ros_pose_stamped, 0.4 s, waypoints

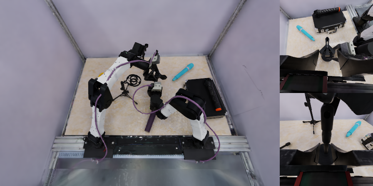R 375 -60 87, 100 -9 -3, -9 -100 2, 39. L 378 -61 219, -17 -88 -44, -98 19 1, 73. Camera -109 18 862, 49 4 -87, 1 -100 -4
right_pose: {position: {x: 0.3753, y: -0.0604, z: 0.0872}, orientation: {x: 0.718, y: -0.025, z: 0.695, w: 0.038}}
right_gripper: {position: 0.0395}
left_pose: {position: {x: 0.3777, y: -0.0613, z: 0.2190}, orientation: {x: 0.542, y: -0.652, z: 0.335, w: 0.410}}
left_gripper: {position: 0.0729}

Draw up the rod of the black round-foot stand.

right_gripper: {position: 0.0000}
left_pose: {position: {x: 0.3779, y: -0.0614, z: 0.2181}, orientation: {x: 0.542, y: -0.652, z: 0.335, w: 0.411}}
left_gripper: {position: 0.0399}
